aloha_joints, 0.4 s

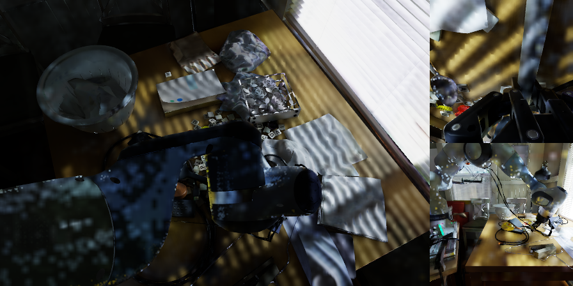R joints -34 53 9 -81 20 118 -147, 625 -211 23, -2 48 -87, -95 -27 -13, 19. Camera 439 -352 749, 34 30 -89, 65 -76 -1
[-0.589, 0.931, 0.154, -1.408, 0.347, 2.051, -2.559, 0.22]

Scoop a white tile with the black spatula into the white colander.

[-0.574, 0.830, 0.133, -1.423, 0.322, 2.005, -2.503, 0.00]
